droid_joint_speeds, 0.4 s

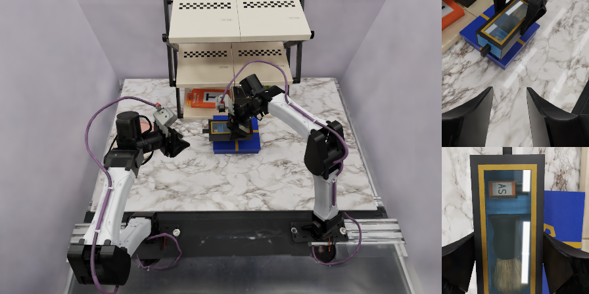R joints 31 119 105 -50 -38 -54, 372 10 133, -1 71 -70, 100 5 3, 71. L joints -2 54 50 -26 49 16, 258 175 238, 53 -77 -34, -79 -60 12, 40. Camera -179 54 929, 51 -1 -86, -1 -100 0

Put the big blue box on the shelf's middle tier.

[-0.15, 0.41, 0.47, -0.09, -0.04, -0.12, 0.32, -0.12, 0.37, -0.68, 1.59, -0.64, -0.82, 0.52]
